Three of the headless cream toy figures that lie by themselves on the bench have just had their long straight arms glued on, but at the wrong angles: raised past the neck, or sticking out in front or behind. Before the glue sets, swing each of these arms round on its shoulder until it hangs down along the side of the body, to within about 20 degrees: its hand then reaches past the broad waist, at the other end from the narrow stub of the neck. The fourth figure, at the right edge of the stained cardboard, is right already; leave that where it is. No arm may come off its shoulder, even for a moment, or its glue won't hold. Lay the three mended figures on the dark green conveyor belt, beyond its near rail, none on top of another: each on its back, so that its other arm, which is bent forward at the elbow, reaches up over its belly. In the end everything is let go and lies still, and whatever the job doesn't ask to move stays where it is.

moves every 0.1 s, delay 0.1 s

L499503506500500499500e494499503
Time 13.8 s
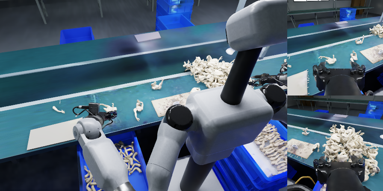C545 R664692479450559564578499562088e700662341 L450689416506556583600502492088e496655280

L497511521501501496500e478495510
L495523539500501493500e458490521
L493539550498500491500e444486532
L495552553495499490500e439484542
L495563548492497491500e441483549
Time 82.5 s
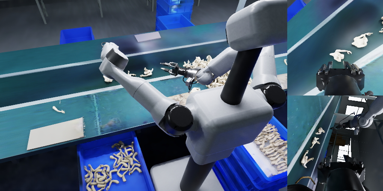C545 R528686512415508552483402488044e645606467 L432712529478587545591535477039e467615412

hold
hold
hold
hold
hold
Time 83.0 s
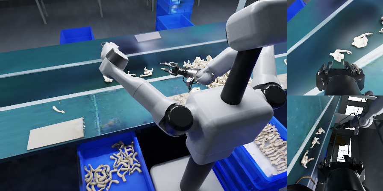C545 R528686512415508552483402488044e645606467 L432712529478587545591535477039e467615412

done
